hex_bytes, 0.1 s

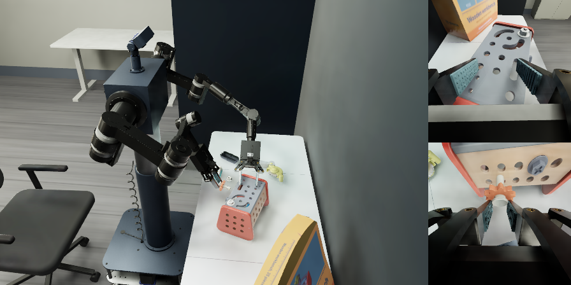R 17 1066 1210, 48 86 -15, -42 8 -90, 26. L 158 1025 1159, -9 62 -78, -99 -1 11, 67. Camera 1198, 0 56 83, 100 0 0

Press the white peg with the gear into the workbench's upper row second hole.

800800800800800800DD07F4800801800800800312
